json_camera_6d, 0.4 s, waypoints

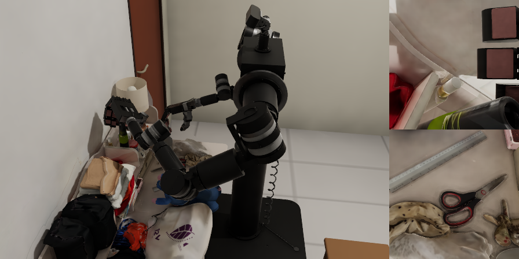R -85 5 2032, -53 65 -54, -46 31 83, 80, tips -30 89 163, -7 173 196, -12 197 173, -8 218 144. L -363 -24 1885, 19 8 98, 94 28 -21, 25, tips -21 -99 156, -29 -138 155, -42 -139 116, -40 -158 90. Camera 1392, 0 -83 -56
{"right": {"position": [-0.085, 0.005, 2.032], "rotation": [-0.707, -0.694, -0.138, -0.463, 0.306, 0.832], "gripper": 0.080, "thumb": [-0.030, 0.089, 0.163], "index": [-0.007, 0.173, 0.196], "middle": [-0.012, 0.197, 0.173], "ring": [-0.008, 0.218, 0.144]}, "left": {"position": [-0.363, -0.024, 1.885], "rotation": [0.292, -0.956, 0.017, 0.937, 0.282, -0.208], "gripper": 0.025, "thumb": [-0.021, -0.099, 0.156], "index": [-0.029, -0.138, 0.155], "middle": [-0.042, -0.139, 0.116], "ring": [-0.040, -0.158, 0.090]}}

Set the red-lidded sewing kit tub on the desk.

{"right": {"position": [-0.099, 0.003, 2.027], "rotation": [-0.690, -0.700, -0.184, -0.496, 0.272, 0.825], "gripper": 0.081, "thumb": [-0.030, 0.089, 0.163], "index": [-0.007, 0.173, 0.196], "middle": [-0.012, 0.197, 0.173], "ring": [-0.007, 0.218, 0.145]}, "left": {"position": [-0.337, -0.061, 1.860], "rotation": [0.307, -0.952, 0.000, 0.925, 0.299, -0.235], "gripper": 0.023, "thumb": [-0.021, -0.099, 0.156], "index": [-0.029, -0.139, 0.155], "middle": [-0.042, -0.139, 0.115], "ring": [-0.040, -0.158, 0.090]}}
